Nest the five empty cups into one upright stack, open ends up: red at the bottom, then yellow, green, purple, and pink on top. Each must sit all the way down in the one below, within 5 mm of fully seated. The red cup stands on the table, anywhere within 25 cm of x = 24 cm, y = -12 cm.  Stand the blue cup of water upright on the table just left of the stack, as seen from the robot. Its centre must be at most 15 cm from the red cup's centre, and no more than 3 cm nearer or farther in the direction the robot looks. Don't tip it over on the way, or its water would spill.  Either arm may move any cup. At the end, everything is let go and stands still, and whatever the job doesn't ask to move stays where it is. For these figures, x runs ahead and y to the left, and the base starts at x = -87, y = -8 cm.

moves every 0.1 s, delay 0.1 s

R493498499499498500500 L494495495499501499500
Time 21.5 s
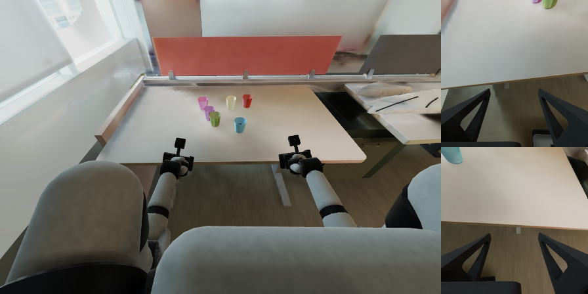C546 R588653380515565574597477500089e576601263 L451657381491567574598519495089e457601264

R486495498499496500500 L486488492498502499500
R466491494497489501500 L469476480494505497500
R453488490495483501500 L454470470489507495500
R446487488493478502500 L446463466487510494500
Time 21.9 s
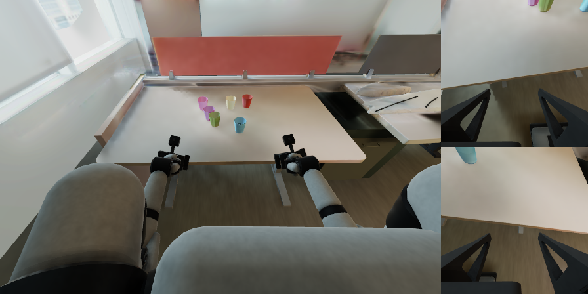C546 R578651379506568573597479511089e578600262 L446649376499571571598513488089e450600260

R445486487492474502500 L449461465487512493500
R449483490492473501500 L454464467489509495500
R451480492493473501500 L458470470491506497500
R451481492493473502500 L473481479495503499500
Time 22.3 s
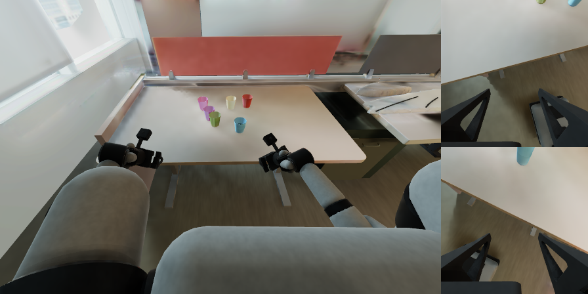C546 R557648374482576563589485543089e584596263 L427635365513579559597502475089e432590254

R449482491492473502500 L483490485
R447483491492474502500 L494496492
R446485493493476501500 L498501495
R453496499496483501500 L498499499
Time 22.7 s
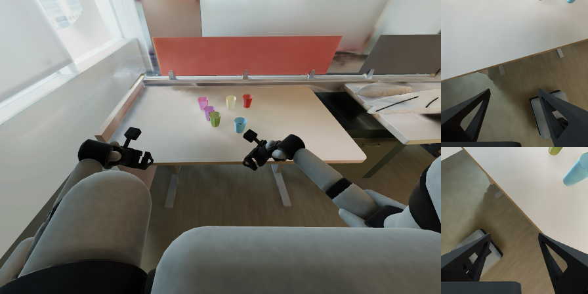C546 R531641369456581538563497578089e588586275 L420630360516581556596500472089e426586251

R457502505498489501500 L498498499
R472507506499495501500 L498498499
R483508505 L498498499
R493504504 L498499500
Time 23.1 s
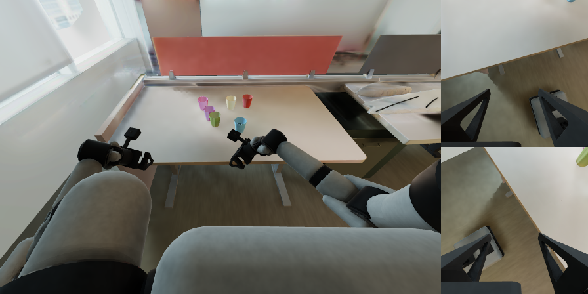C546 R517642370451582529552501586089e582583283 L420630359516582555596500472089e426586250

R499502501
hold
hold
B505499500
B510499500
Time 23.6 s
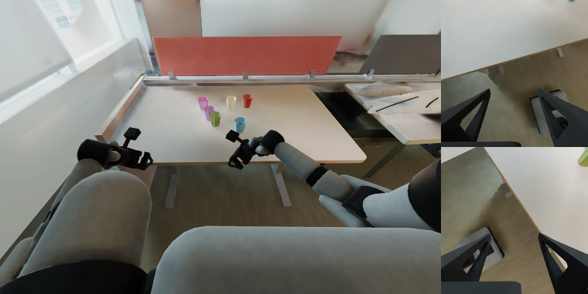C546 R516644371451582529552501586089e580583284 L420630359516582555596500472089e426586251

B515498500
B518498500
B519498500
B519498500
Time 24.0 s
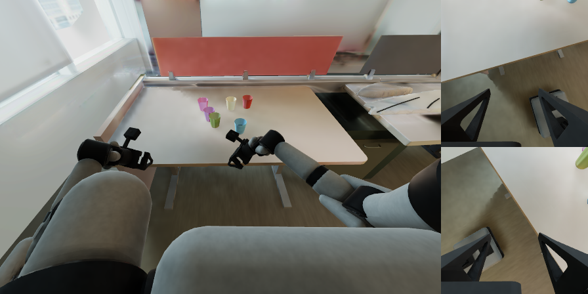C546 R514648375450582529551501586089e579588288 L418635363516582555596500473089e425591254

B519497500
B519497500
B519497500
B519497500
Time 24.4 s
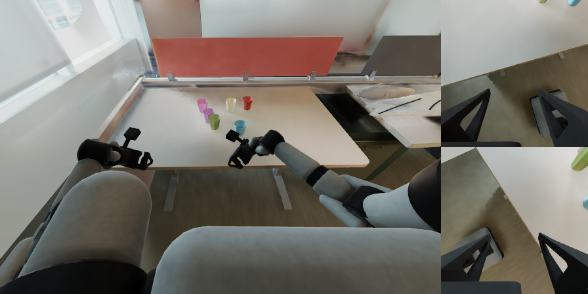C546 R516646375450582529551501586089e581586288 L420633363516582555596500473089e426589254

B519498500
B520498500
B520498500
B520497500
